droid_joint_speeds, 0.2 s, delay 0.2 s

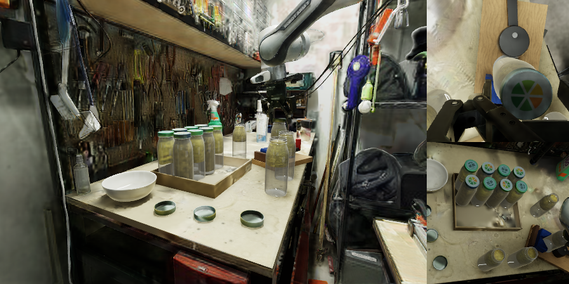R joints -32 10 -3 -109 -14 120 -95, 471 -381 172, -12 -19 -97, -91 40 3, 76. Camera 311 492 262, 46 -87 -19, -88 -47 -1

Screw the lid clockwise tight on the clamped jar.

[-0.02, 0.01, 0.00, 0.03, 0.04, -0.03, -0.06, 0.14]
